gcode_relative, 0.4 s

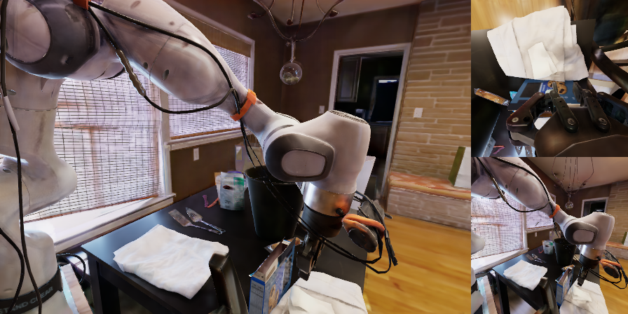R 445 -413 190, 5 15 -99, -99 -14 -7, 35. Camera 9 -609 543, 70 68 -22, 70 -71 1

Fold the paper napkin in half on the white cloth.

M2
